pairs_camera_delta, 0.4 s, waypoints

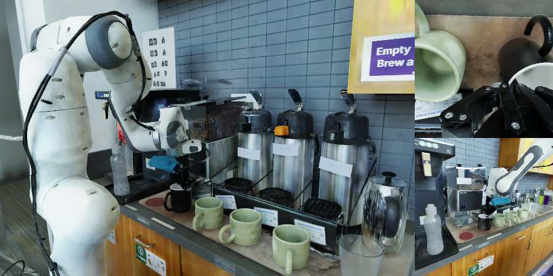R -78 211 1056, 16 93 33, -73 -11 67, 8. Camera 498, -2 -98 -19

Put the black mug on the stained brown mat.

position x=-1 y=+0 z=+10 rotation rx=+0.7 ry=-1.1 rz=+0.1 grip=-7
